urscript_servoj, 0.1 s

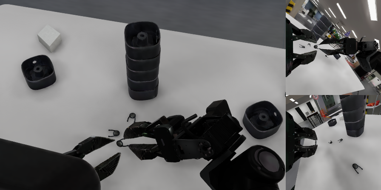R joints -19 -24 23 -89 -141 38 -62, 430 -8 87, 15 73 -67, -52 -52 -68, 20. L joints -9 46 -60 -102 -13 -3 23, 409 25 78, 77 -63 -13, -53 -51 -68, 32. Camera -13 -144 951, 55 13 -83, 23 -97 0
servoj([-0.3296, -0.4146, 0.4009, -1.5473, -2.4694, 0.6669, -1.0797]) # right
rq_move(202) # right
servoj([-0.1637, 0.8111, -1.0490, -1.7872, -0.2186, -0.0564, 0.4028]) # left
rq_move(168) # left

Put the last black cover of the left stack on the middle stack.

rq_move(255) # right
servoj([-0.1156, 0.8789, -1.0286, -1.8490, -0.1637, -0.0510, 0.4318]) # left
rq_move(163) # left
